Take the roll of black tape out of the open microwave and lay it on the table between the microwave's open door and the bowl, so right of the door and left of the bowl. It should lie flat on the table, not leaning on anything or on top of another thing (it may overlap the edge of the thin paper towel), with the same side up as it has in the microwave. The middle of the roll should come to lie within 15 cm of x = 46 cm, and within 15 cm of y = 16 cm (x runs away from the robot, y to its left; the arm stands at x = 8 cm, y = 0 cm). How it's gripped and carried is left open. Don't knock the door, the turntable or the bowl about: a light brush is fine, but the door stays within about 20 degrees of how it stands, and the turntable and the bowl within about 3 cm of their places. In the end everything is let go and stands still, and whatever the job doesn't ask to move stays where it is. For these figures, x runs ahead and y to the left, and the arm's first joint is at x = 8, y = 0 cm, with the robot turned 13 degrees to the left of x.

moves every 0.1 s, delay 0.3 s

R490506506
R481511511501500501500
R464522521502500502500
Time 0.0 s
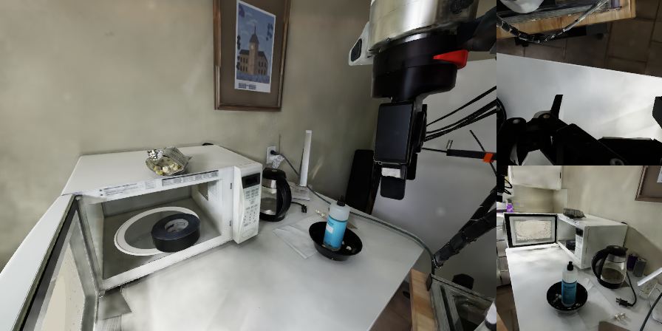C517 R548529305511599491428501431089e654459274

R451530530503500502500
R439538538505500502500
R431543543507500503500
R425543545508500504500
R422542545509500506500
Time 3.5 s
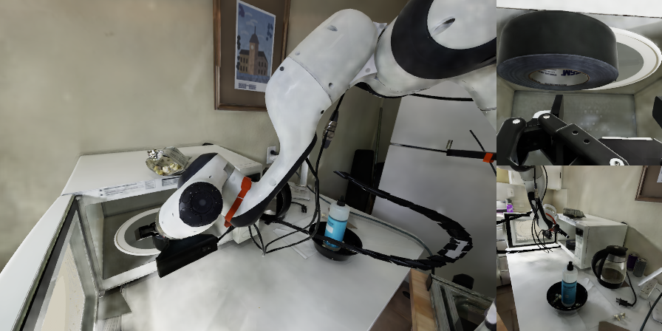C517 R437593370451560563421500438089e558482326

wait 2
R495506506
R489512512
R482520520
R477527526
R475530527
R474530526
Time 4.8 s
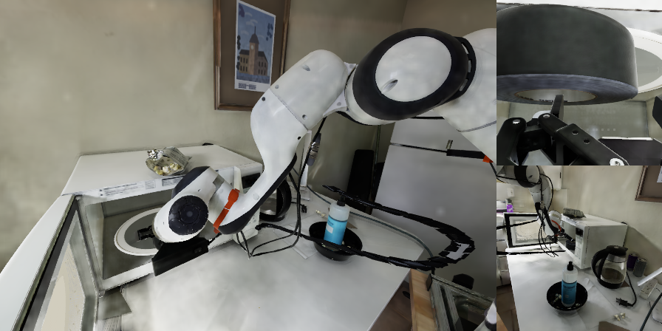C517 R430603381452558565420501440089e552495330

R495505501498498499500
R496503500498498498500
R497503500498498498500
R498503499498498498500
R498503499497498498500
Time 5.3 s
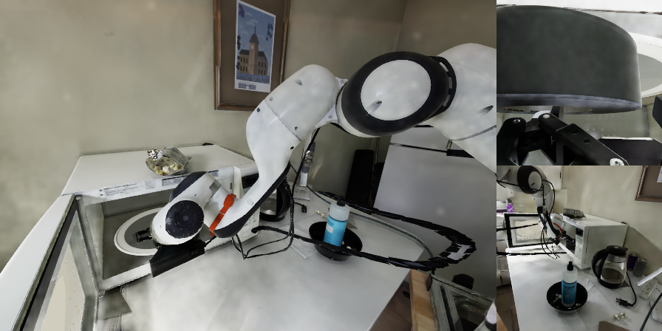C517 R427606383451558565420500440089e550500331

R499503500497499499460
R500502501498499499460
R500501500499500500460
R500501499499500500460
R500500498500500500460
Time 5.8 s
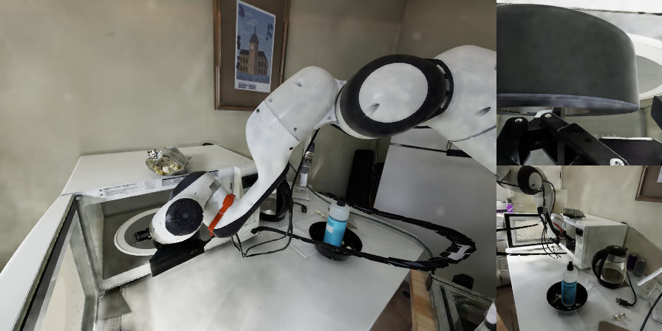C517 R426607383451560564421500439081e550501332

R500500498500500500460
R500500498500500500460
R500500498500500500460
R500500498500500500460
hold
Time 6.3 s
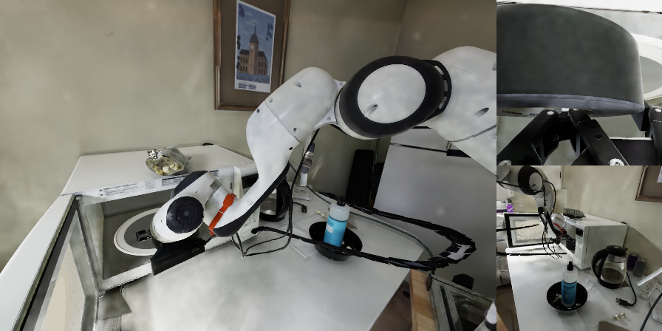C517 R426607383451560563421500438049e550501332

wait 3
R502494496
R504489493
R506485489
R509481487
R512480486500500500460
R515478488501501500460
R515477492501501500460
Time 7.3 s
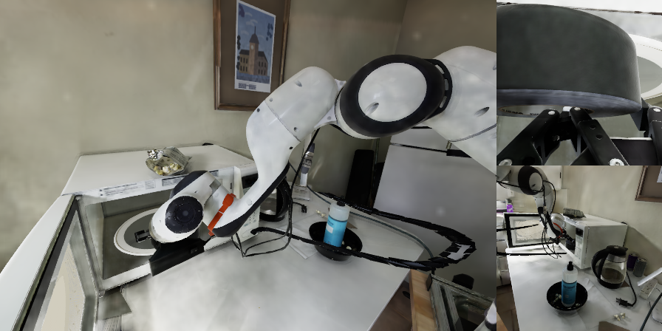C517 R426606381451561562422500438046e550500332

R515476496
R513476500502502501490
R512476504503502501490
R510476506503502501490
R509476507503502501490
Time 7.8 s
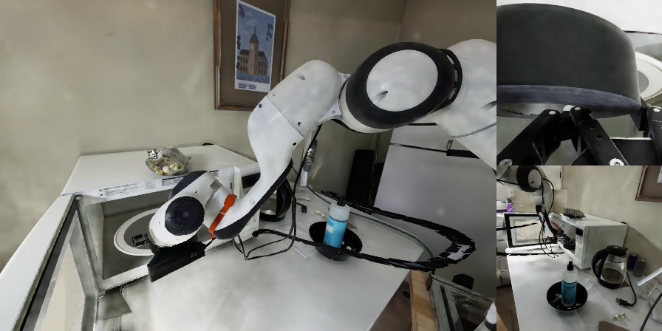C517 R427606376450562560423500437046e551498331

R508476507503502502490
R508477508503503502490
R507477508503502501490
R505479508504502501490
R503483506503501501490
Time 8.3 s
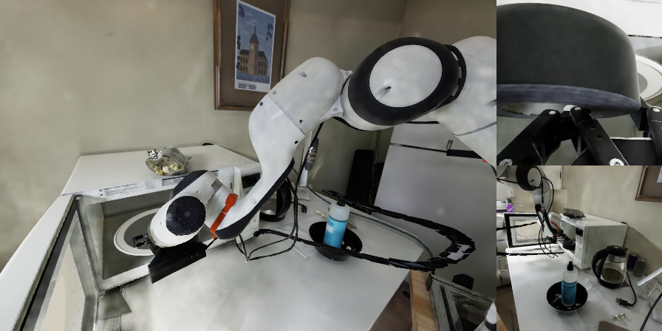C517 R429606375451563560422499437046e552496331

R501490503
R499497500
R498503499
R498505499
R497504500
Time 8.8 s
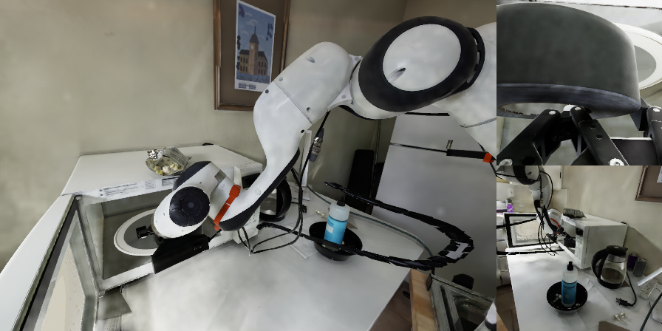C517 R431600377451561563421500439046e553492330

R497503501
R496503502
R496503501
R496503501
R496502501
R496501501
R495500501
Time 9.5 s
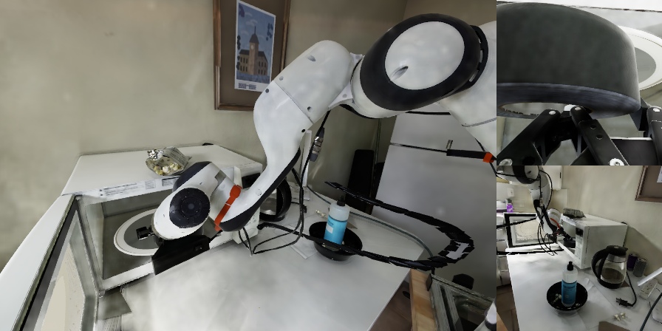C517 R431600377451561563421500439046e553491330

R496500501
R497500501
R498500500
hold
hold
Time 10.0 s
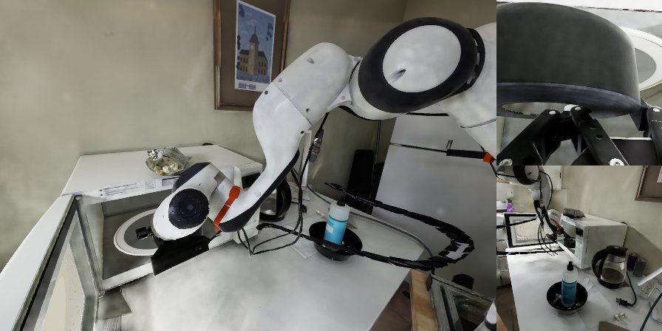C517 R430600377451560563421500439046e553492330

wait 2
R507500489
R513499480
R522499468
R532498460
R537493459
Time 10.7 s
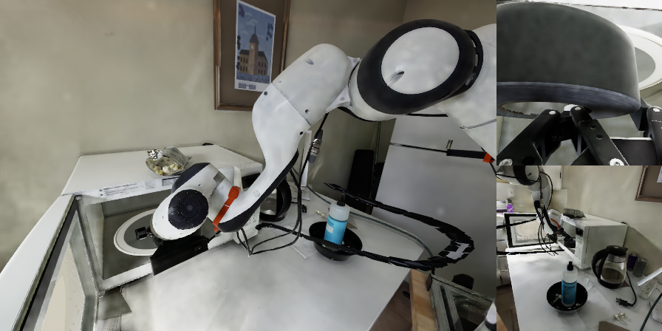C517 R430601377451560563421500438046e553492329

R544489460
R548487462
R552487463
R546488473
R550490478
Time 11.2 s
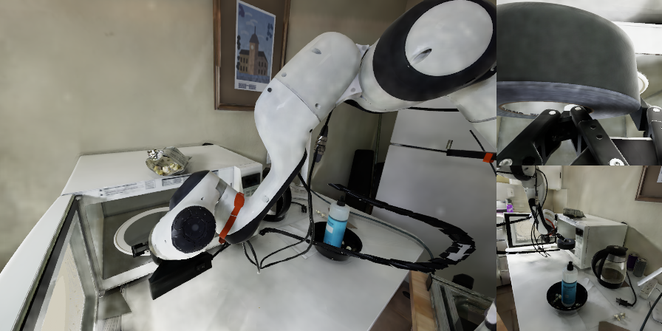C517 R435603363449561561422499437046e554488325

R554492482502502499460
R560493482502502499460
R553492486502502499460
R555493490
R558493493
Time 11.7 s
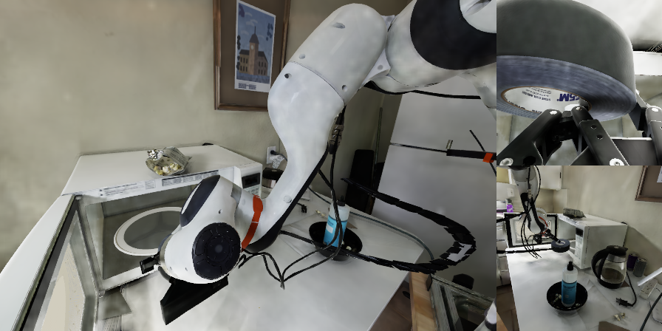C517 R446603353450561561422499437044e558480321

R563495496
R555494497
R557494499500502500490
R559494500
R564495501
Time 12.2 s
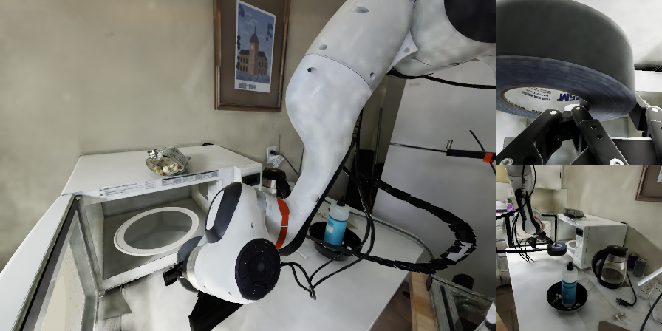C517 R461606349450561561422500437044e562474319

R556493502
R558494502
R559494501
R563495500
R554493501e527480501
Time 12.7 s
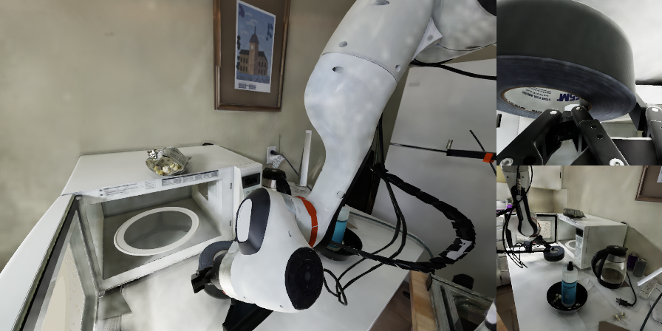C517 R475609348450562561422500437044e567469318

R555496501501503500490e525482503
R555499501
R548499501
R542506500
R536512498
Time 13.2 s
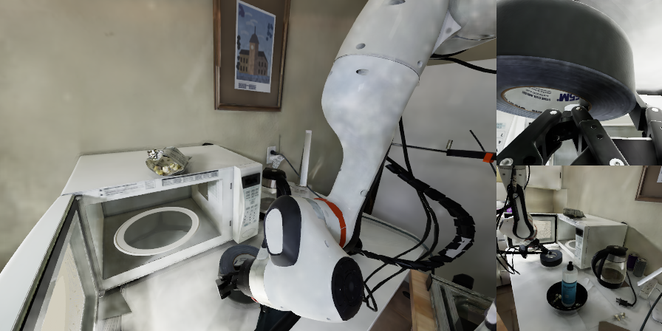C517 R489611347451562561422500437044e571466319

R527513499e502504515
R522516499e499508520
R518516500
R517516501
R518516500499502498490
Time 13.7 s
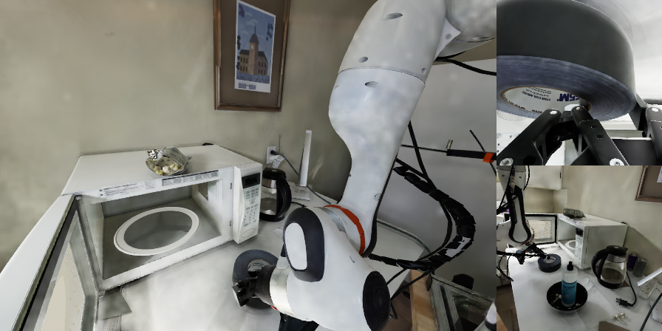C517 R498616347450561562422500438044e571466321

R518517500499502497490e500510521
R518517500498502497490e501510525
R518517500498502497490
R519517500498502497527
R519516499498502497527
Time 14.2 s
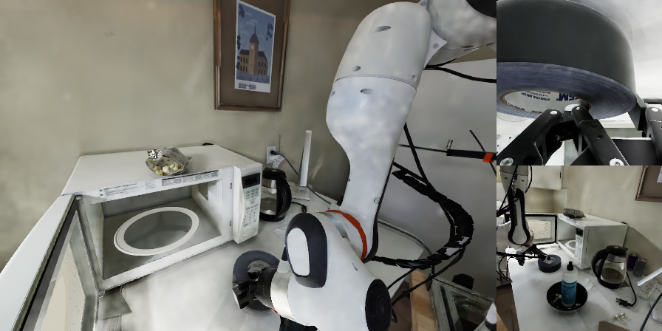C517 R498617347450560562422500437044e571468326

R519516499498502497527
R519515498498502497520
R517512496498502498510
R512507496
R507502496
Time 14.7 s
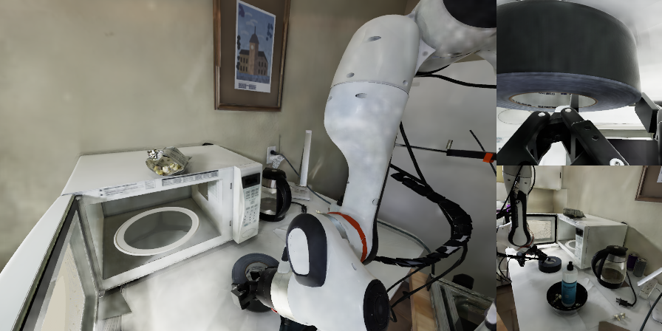C517 R500619348451561562421500438069e571470329

R505500497
R505501497
R505501497
R505501497
R505501497
R505501497
R511494490499500499510
R516487483499500499510
R521475477499500499517e524476487
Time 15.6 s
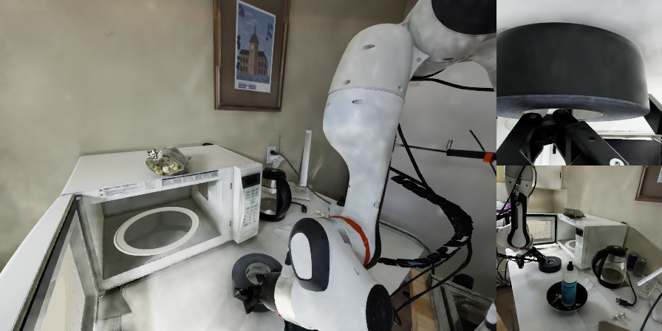C517 R501621348452561563421500439070e571471331

R524464475499501499508e533467479
R521456480500501499507
R517453487
R508453496
R501454501503499500500
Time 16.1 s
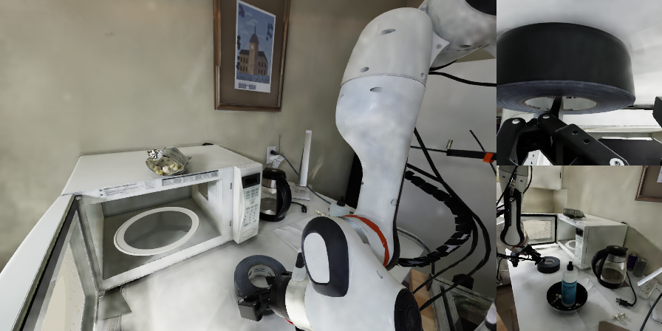C517 R506616341452563561421499439089e575466328

R497461505503498500500
R495467505503498500500
R494476506503498499500
R492482505503499499500
R491486505
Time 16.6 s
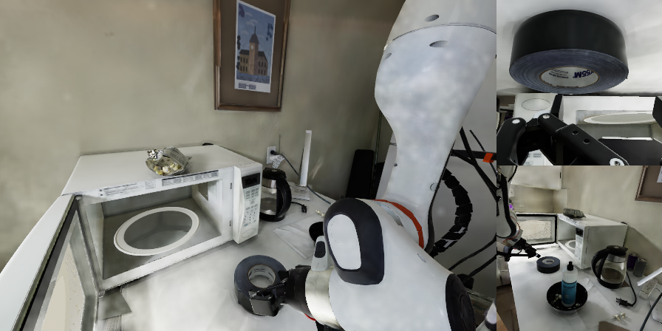C517 R511605337452563561420498440089e585457319

R490488504
R490489504
R490488504
R490489504
R490491502
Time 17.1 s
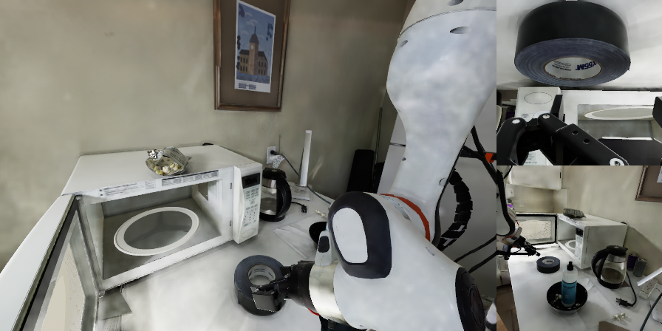C517 R512603337452562562420499440089e588455316

R493495501
R496499500
R499502500
R500503500
R500503500
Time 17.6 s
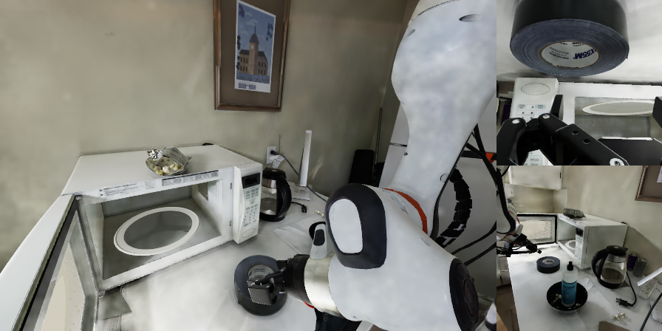C517 R510599338452561563421500439089e589454314

R500503500
R500503500
R500503500
R500503500
R500503500
R500503500
R500502500
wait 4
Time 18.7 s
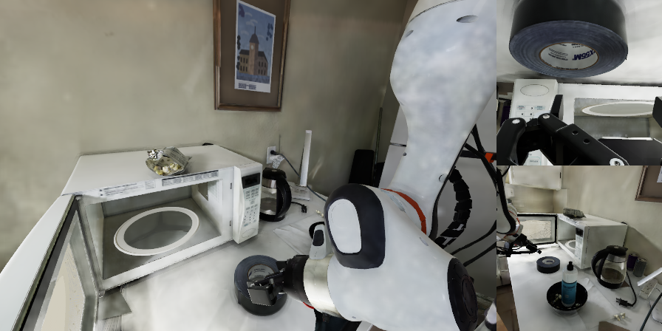C517 R510600338452562562421500439089e589454315

hold
hold
hold
hold
hold
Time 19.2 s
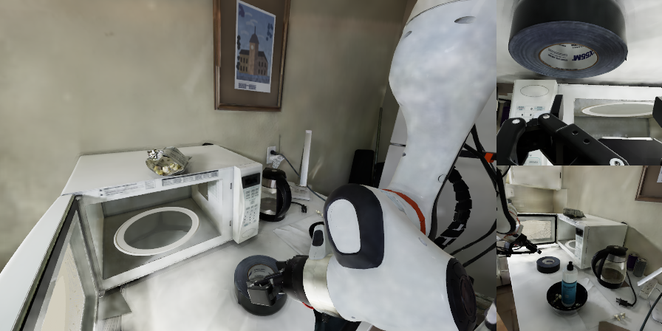C517 R510600338452562562421500439089e589454315

hold
hold
hold
hold
hold
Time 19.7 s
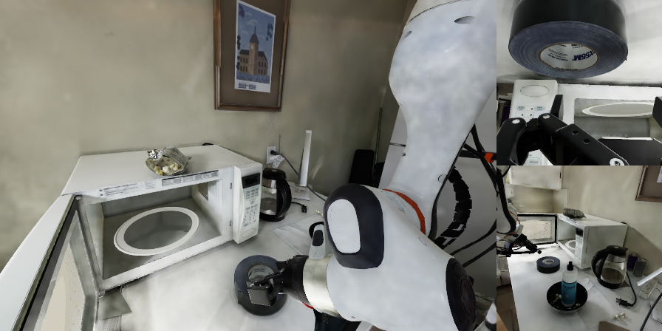C517 R510600338452562562421500439089e589454315

hold
hold
hold
hold
hold
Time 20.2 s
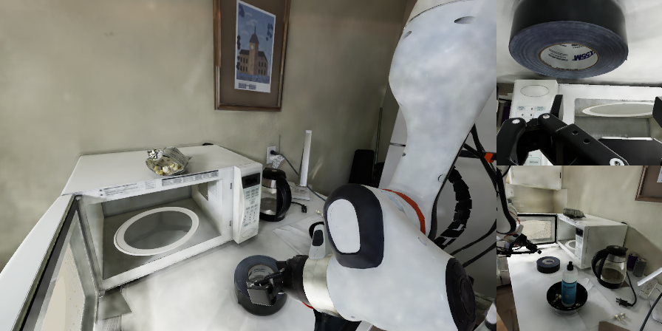C517 R510600338452562562421500439089e589454315

done
